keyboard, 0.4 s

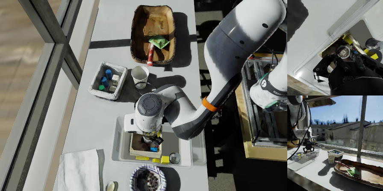R 20 841 228, 0 100 0, 71 0 -70, 50. Camera 904, 0 89 46, 100 0 0

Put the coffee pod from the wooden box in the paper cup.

> d1 r27 x40
